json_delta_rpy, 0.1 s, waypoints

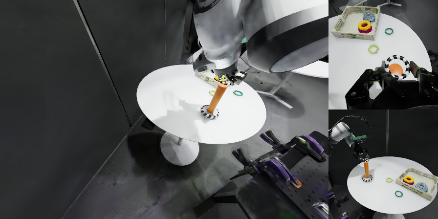R 519 94 218, 13 -70 -70, -98 -18 -1, 61. Camera 278 509 437, 63 -29 -72, -42 -91 1

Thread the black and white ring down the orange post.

{"arm": {"position": {"x": 0.5, "y": 2.9, "z": 0.8}, "rotation": {"roll": 0.4, "pitch": 0.9, "yaw": -0.8}, "grip": 0.24}}
